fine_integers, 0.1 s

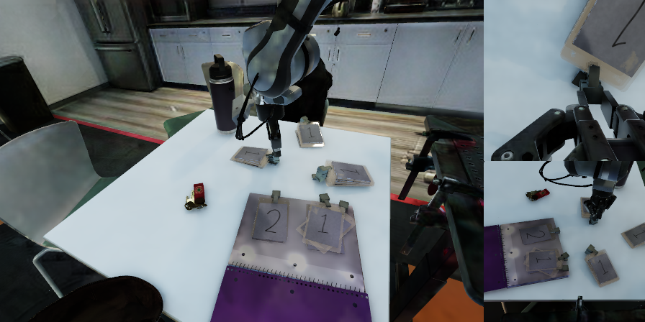R 582 -28 43, -14 1 -99, 42 -91 -7, 20. Camera 403 541 467, 37 -70 -61, -91 -42 -7
58165,-2801,4297,-30225,-6731,2103,2038

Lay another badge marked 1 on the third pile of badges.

57946,-2805,4503,-30202,-6770,2104,0
